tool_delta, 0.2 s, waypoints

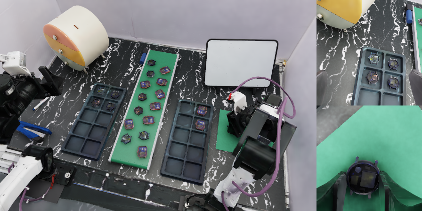R 307 866 473, -39 77 50, 79 1 61, 36. L -358 615 514, 16 19 97, 96 -25 -11, 89. Camera 888, 0 83 55, 100 0 0

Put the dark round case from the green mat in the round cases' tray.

R504501496500500500487 L475471521508449514500
